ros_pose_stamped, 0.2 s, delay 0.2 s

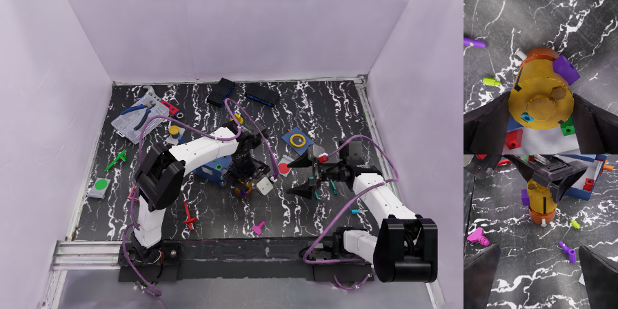R 206 -147 146, 12 97 -20, 99 -12 -1, 85. L 225 -2 83, -27 -25 -93, -68 73 0, 60. Camera -178 29 962, 50 1 -87, -1 -100 -1
right_pose: {position: {x: 0.2057, y: -0.1474, z: 0.1460}, orientation: {x: -0.583, y: -0.511, z: -0.471, w: 0.420}}
right_gripper: {position: 0.0851}
left_pose: {position: {x: 0.2255, y: -0.0022, z: 0.0830}, orientation: {x: 0.360, y: -0.915, z: 0.067, w: 0.172}}
left_gripper: {position: 0.0601}

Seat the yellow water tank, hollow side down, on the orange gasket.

right_pose: {position: {x: 0.2055, y: -0.1474, z: 0.1459}, orientation: {x: -0.583, y: -0.511, z: -0.471, w: 0.420}}
right_gripper: {position: 0.0855}
left_pose: {position: {x: 0.2238, y: -0.0026, z: 0.0852}, orientation: {x: 0.358, y: -0.915, z: 0.067, w: 0.174}}
left_gripper: {position: 0.0188}
